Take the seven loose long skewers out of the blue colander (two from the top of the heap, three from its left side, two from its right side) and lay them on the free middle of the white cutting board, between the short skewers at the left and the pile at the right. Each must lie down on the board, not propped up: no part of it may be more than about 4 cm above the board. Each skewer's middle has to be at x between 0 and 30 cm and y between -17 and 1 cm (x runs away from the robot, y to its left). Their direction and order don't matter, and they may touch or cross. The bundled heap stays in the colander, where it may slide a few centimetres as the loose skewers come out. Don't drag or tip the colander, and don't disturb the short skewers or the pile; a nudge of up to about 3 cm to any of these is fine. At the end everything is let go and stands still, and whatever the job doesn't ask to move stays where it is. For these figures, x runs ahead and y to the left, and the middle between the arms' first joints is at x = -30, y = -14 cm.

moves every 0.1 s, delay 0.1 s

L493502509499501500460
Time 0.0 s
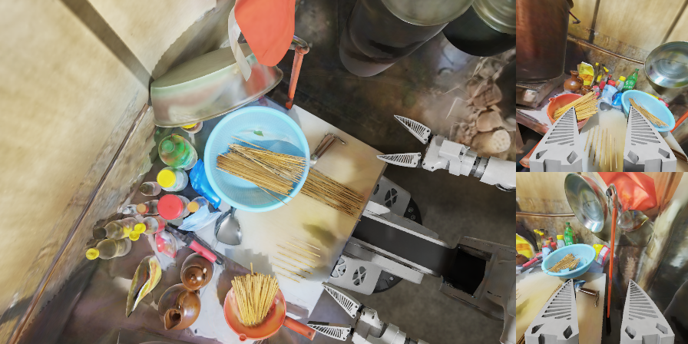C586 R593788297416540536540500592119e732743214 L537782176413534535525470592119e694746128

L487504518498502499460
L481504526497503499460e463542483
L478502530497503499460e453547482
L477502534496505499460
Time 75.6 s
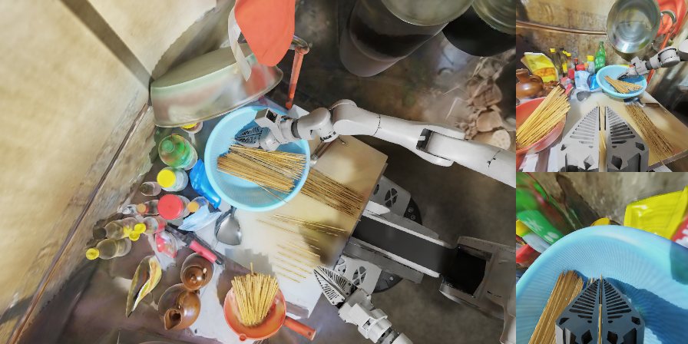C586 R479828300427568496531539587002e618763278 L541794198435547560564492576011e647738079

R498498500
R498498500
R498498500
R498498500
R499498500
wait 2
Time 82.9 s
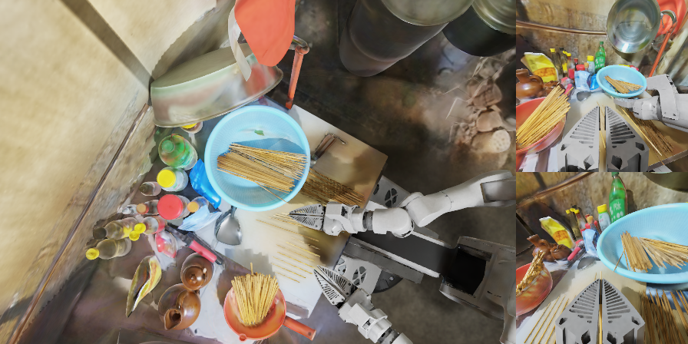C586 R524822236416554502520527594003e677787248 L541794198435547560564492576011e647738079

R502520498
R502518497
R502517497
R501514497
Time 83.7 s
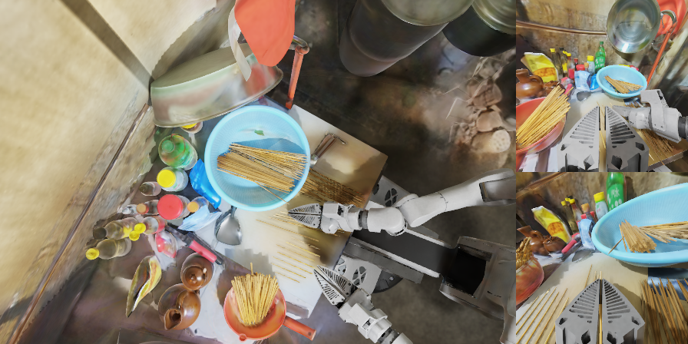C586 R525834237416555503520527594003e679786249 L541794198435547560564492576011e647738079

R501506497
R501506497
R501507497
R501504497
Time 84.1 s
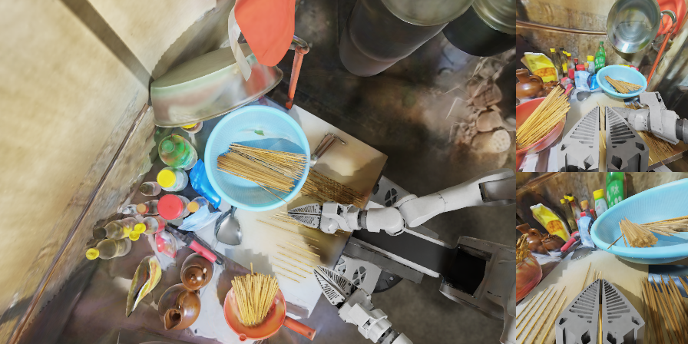C586 R525836237416555502520527594003e679786249 L541794198435547560564492576011e647738079

R501502497501499500514
R501500497501499500510
R501500497500499500507
R501500497
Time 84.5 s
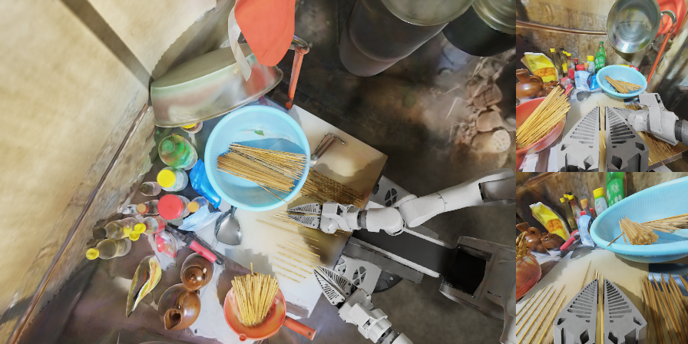C586 R525837237416555502520527594012e679786249 L541794198435547560564492576011e647738079

R500500497e501500495
R500500498e501500495
hold
hold
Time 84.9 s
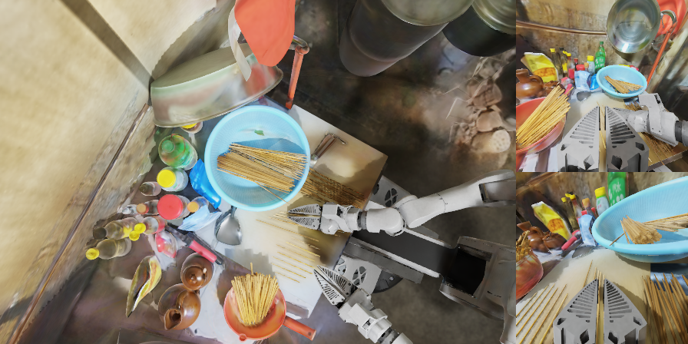C586 R525837235416555502519527594012e679786248 L541794198435547560564492576011e647738079

hold
hold
hold
hold
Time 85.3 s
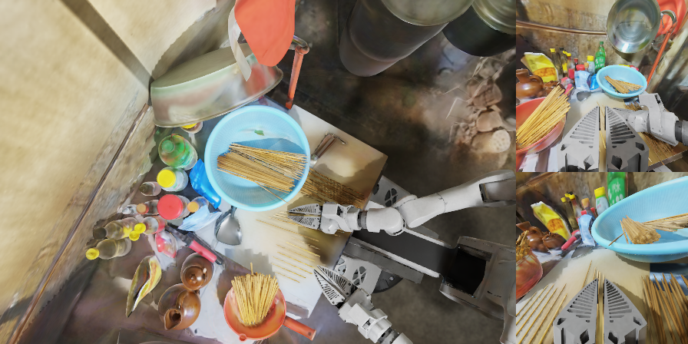C586 R525837236416555502520527594012e679786248 L541794198435547560564492576011e646738079

R500487500501500500500 L494503508500499499500
R501476500502499501500 L487505516500498499500
R508472506503498502500 L479504523499497499500
R517477514503498501500 L474504526498496499500
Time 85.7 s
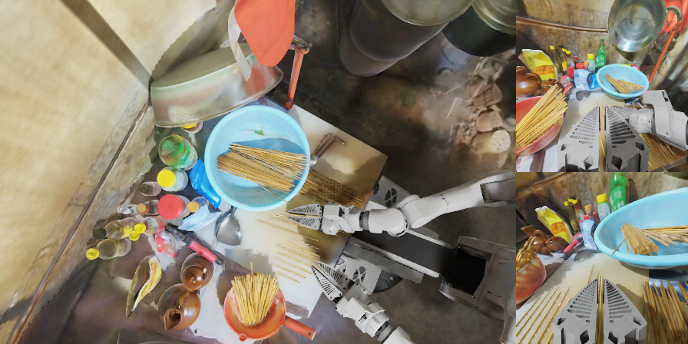C586 R525831236416554502518525595012e680786248 L538796203435549558562490578011e641744082

R520481515503499500500 L472500526498497501500
R523484515502499500500 L471499526499497501500
R525485517502498501500 L471501526499496500500
R526487517503498501500 L471500526499495500500
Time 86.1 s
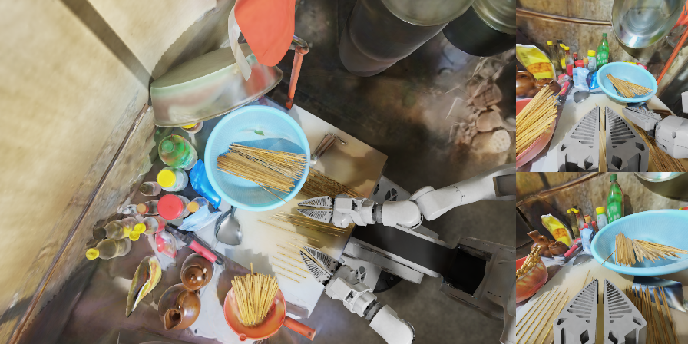C586 R533822243415552503517521596012e687785254 L530800213434552553558491581011e624759091

R527488516503498500500 L471500527499495500500
R527488516502497500500 L471500528499496500500
R526488515502497500500 L472500527500496499500
R527488515502498500500e528488509 L473500528500496499500e481526550
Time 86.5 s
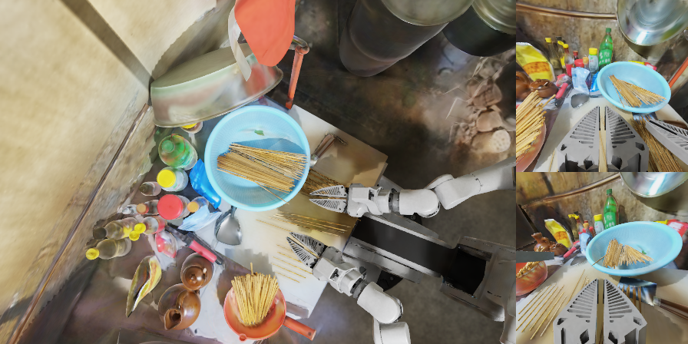C586 R542815252414550503514518597012e698782260 L520803223431555548553492585011e611771107

R527487515502498500500e529486508 L474502530499496499500e484525554
R527489515502498500500 L477502530499496498500
R526489514502497500500 L476500530500496499500
R526487514502498501500 L476500530500495499500
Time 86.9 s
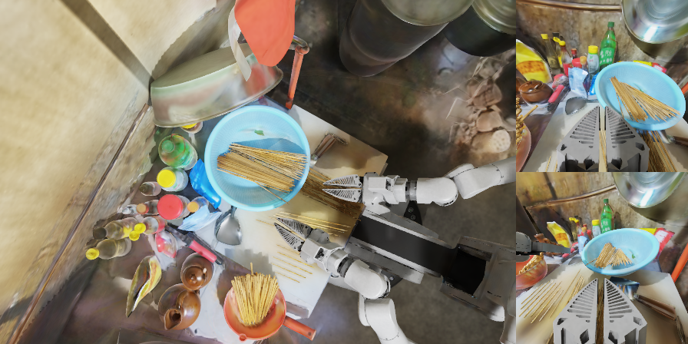C586 R552809260413549503512514598012e708776265 L510805234430557543548493588011e604779126

R525488513502498501500 L476501529499495499500e488507550
R520492508 L477499530499496499500e491505552
R516495505500498499500 L481501535500497497500
R513494504500499500500 L481501534500497498500
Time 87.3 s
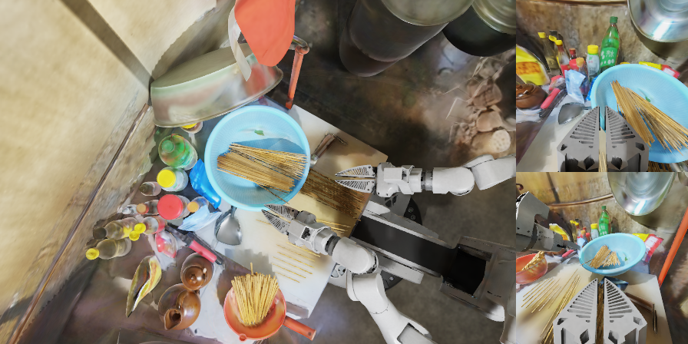C586 R560804266412548503510511599012e718769269 L501807245428560536541494591011e598781144

R508497501 L478500531499496499500
R503500498 L477500531499495498500e491491547
L478499531499496498500e494490548
L485502531501498498500
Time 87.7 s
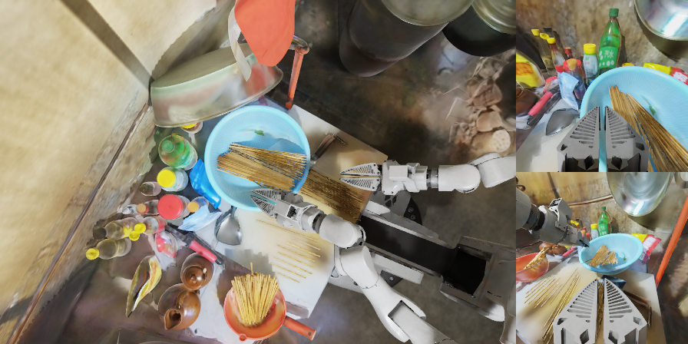C586 R563803267412548503509511599012e721767270 L492808256428562530535496593011e592778160

L485503524501498499500
L485503517
L488502515500499500500
L492500509e499495514
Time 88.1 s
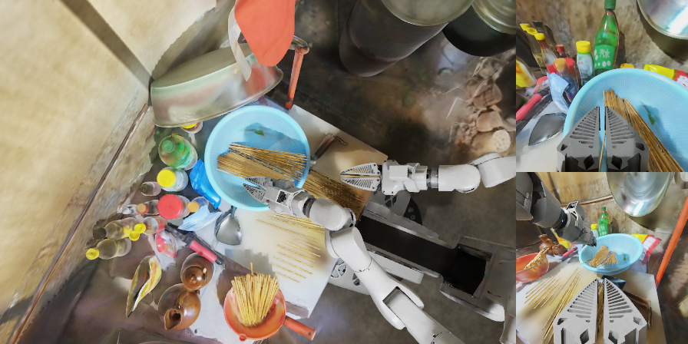C586 R563803267412548503509511599012e721767270 L486811264428563529533495594011e589774169

L494500507e501497511
L496505506
L495505504
L494502502
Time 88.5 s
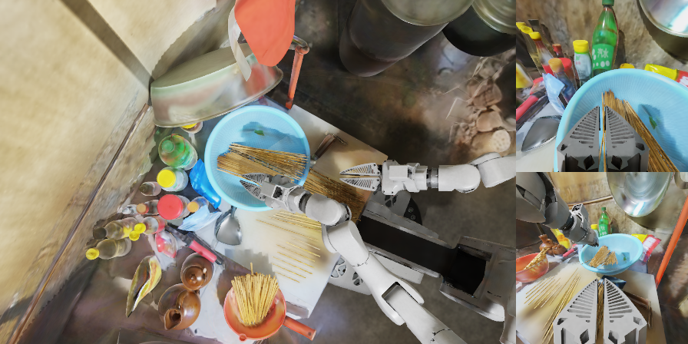C586 R563803267412548503509511599012e721767270 L484812266428563528533495594011e588773172

L494502502
L494502501
L495502501
L495502502
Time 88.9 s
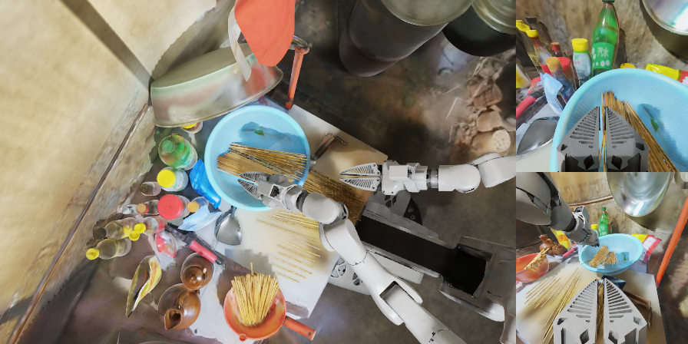C586 R563803267412548503509511599012e721767270 L482814267428564528532494594011e587772172

L496501502
L497500501
hold
hold
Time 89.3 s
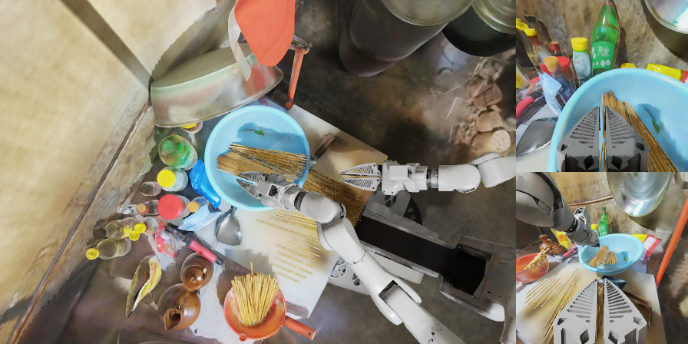C586 R563803267412548503509511599012e721767270 L481815267428564528532494594011e586771172

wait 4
L496505503
L491510507
L491510508
L494507509
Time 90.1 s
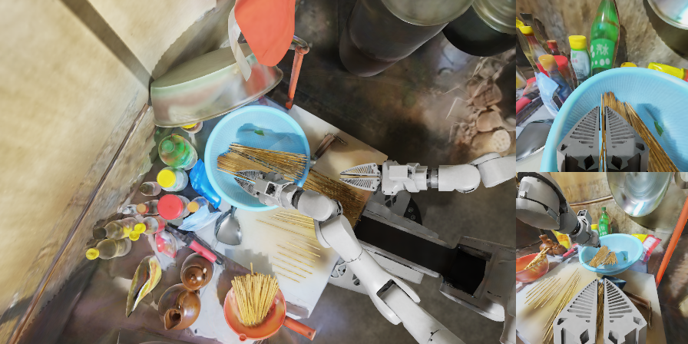C586 R563803267412548503509511599012e721767270 L479817269428563528533495594011e584770173

L499504510
L503502511
L505502511
L505504510
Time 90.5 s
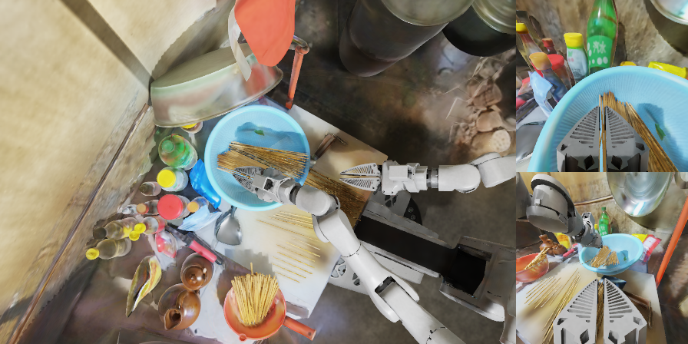C586 R563803267412548503509511599012e721767270 L478819272428563528532495595011e583768175

L500501503505499497500
L495498496511499495500
L493498491513498495500e500509479
L494501490511498496500
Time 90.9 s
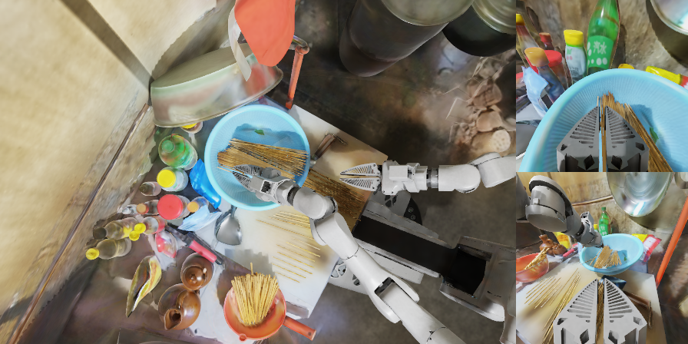C586 R563803267412548503509511599012e721767270 L477818273430563534531484594011e583769174

L493500489509498497500
L497500494505499497500
L498500496504499498500
L498499497505500498500
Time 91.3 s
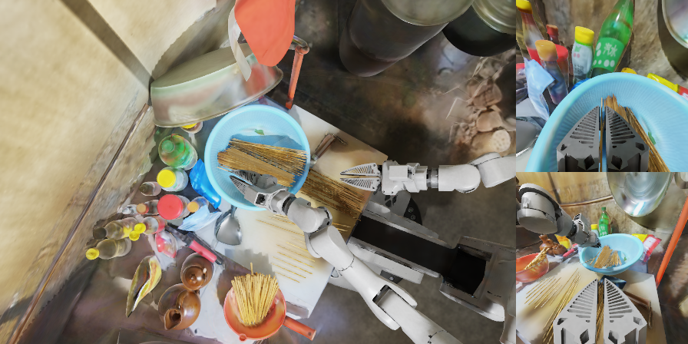C586 R563803267412548503509511599012e721767270 L475818270432562539529473592011e584771168

L497500495506499498500
L497500495506499497500
L498500496506499497500e498502490
L498500497504500498500e498501491
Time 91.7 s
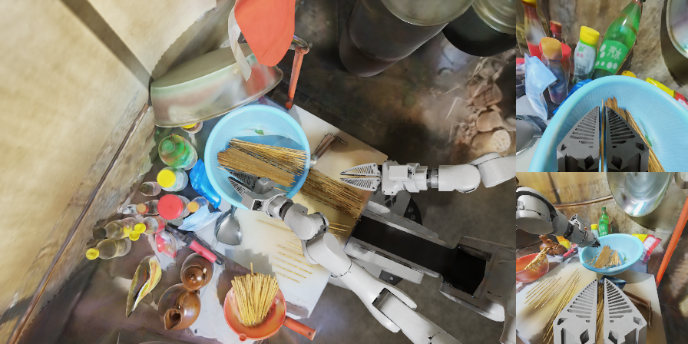C586 R563803267412548503509511599012e721767270 L474818269433560544527465590011e584772166

L498501496
hold
L501501499
hold
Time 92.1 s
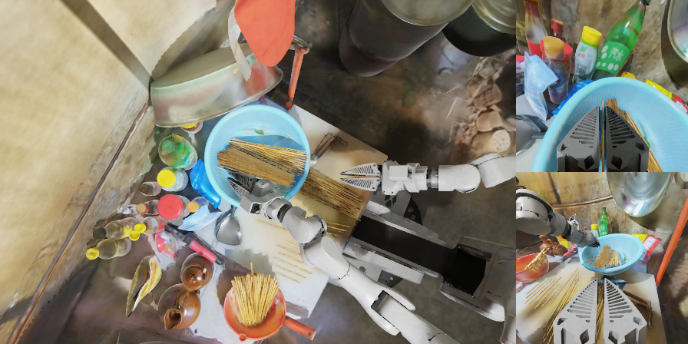C586 R563803267412548503509511599012e721767270 L473817269434560545527463589011e583772164

hold
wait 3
L499508503497501500508
L498515507494502501508
L498510506495502501505
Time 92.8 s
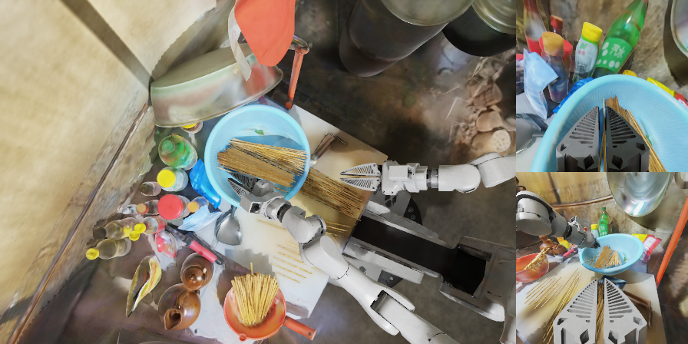C586 R563803267412548503509511599012e721767270 L474820269435562544527465590016e583772165

L497505504
L497506504
L498507504
L500506504
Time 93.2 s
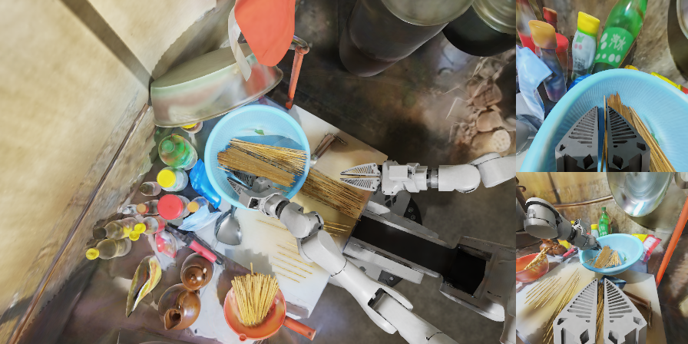C586 R563803267412548503509511599012e721767270 L473824270435563543528468590018e581770166

L501503506
L502502507
L502500506
L502500506
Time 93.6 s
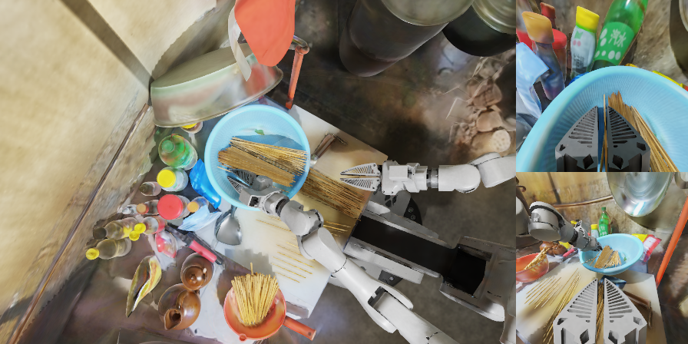C586 R563803267412548503509511599012e721767270 L473826272435563543528468590018e581770167

L502500506
L502500506
L501499504
L500499503
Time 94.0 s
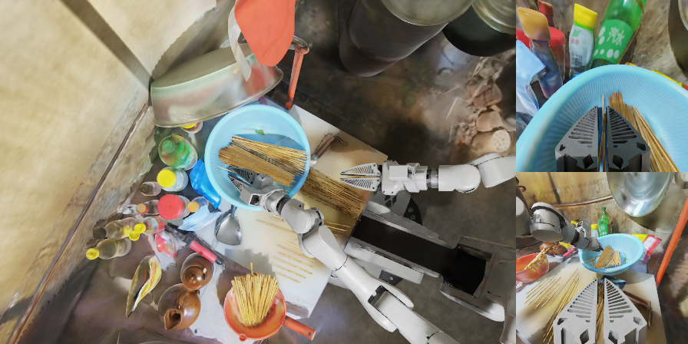C586 R563803267412548503509511599012e721767270 L474826273435563543528468590018e581770168

L500498501
L499497499
L499498499
hold
hold
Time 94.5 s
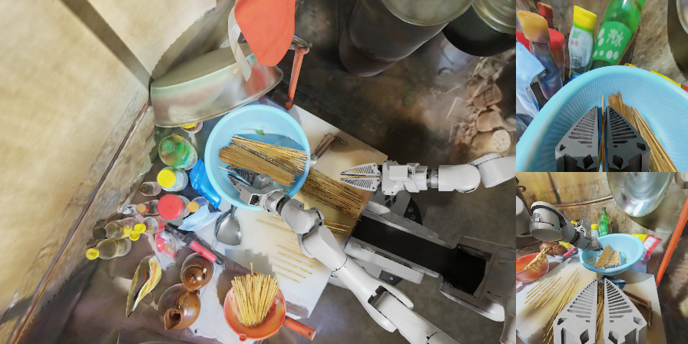C586 R563803267412548503509511599012e721767270 L473826273435562543529468590018e581770168

hold
L500502502500500499494
L500504503499500498494
L500502504
L500500503
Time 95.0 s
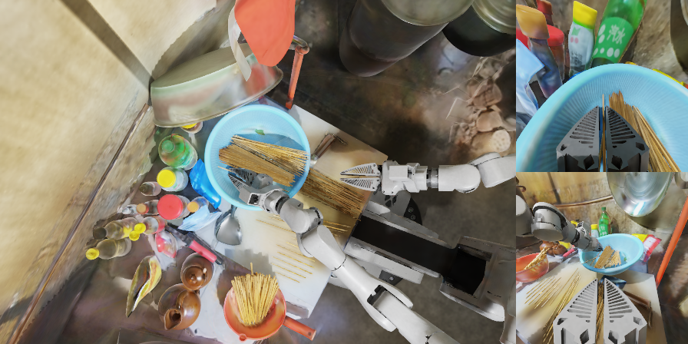C586 R563803267412548503509511599012e721767270 L473827273436564542528468591012e580769168

L500500501500500500487
L500500501500500500487
hold
hold
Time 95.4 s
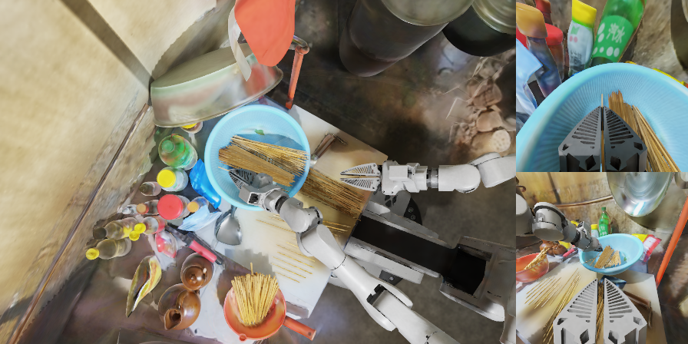C586 R563803267412548503509511599012e721767270 L473827273436564542528468591003e580769169

hold
L499495501
L499491500
L499493500
L500497500
hold
